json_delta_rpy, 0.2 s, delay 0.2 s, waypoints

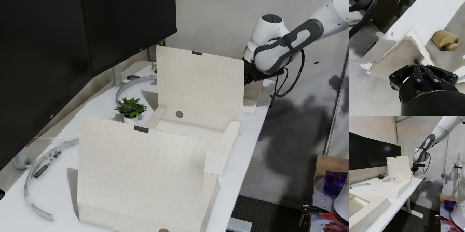R 476 -295 82, 29 -23 -93, 62 79 0, 0. Camera 242 1088 745, 30 -81 -50, -94 -35 1

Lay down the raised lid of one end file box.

{"arm": {"position": {"x": -0.6, "y": -0.1, "z": 30.1}, "rotation": {"roll": -0.1, "pitch": 0.2, "yaw": 0.1}}}
